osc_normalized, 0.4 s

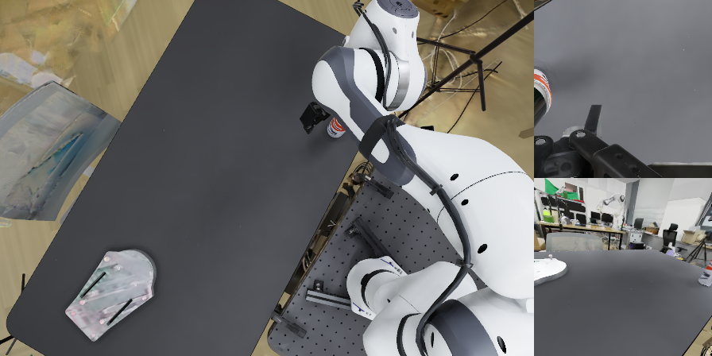R 373 -250 264, -2 38 -92, 46 82 33, 87. Camera 364 1 1118, 5 -8 -100, -83 -56 0

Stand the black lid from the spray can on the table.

[-0.148, -0.530, -0.095, 0.119, 0.138, -0.164, -0.99]
